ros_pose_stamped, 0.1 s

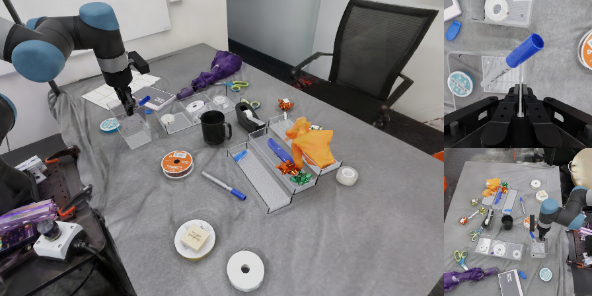R 405 5 164, -1 13 -99, 1 -99 -13, 3. Camera 273 -730 604, 40 62 -68, 81 -58 -6
pose: {position: {x: 0.4050, y: 0.0050, z: 0.1637}, orientation: {x: -0.998, y: -0.005, z: 0.003, w: 0.064}}
gripper: {position: 0.0028}

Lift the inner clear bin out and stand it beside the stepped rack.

pose: {position: {x: 0.4049, y: 0.0050, z: 0.1734}, orientation: {x: -0.998, y: -0.005, z: 0.003, w: 0.064}}
gripper: {position: 0.0000}
